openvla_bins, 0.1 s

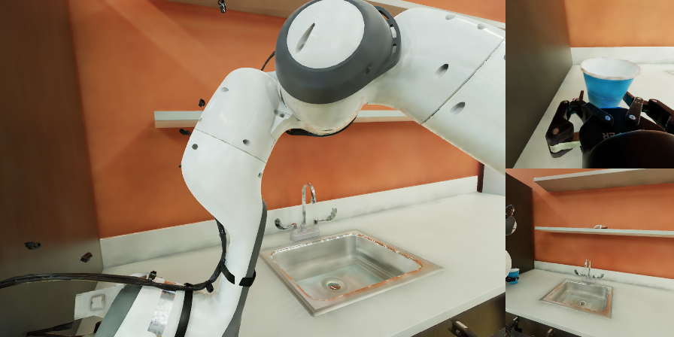R -261 325 568, -34 15 93, 93 -10 35, 83. Camera 434, -5 -99 -13

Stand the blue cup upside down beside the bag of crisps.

128 128 128 128 128 128 255
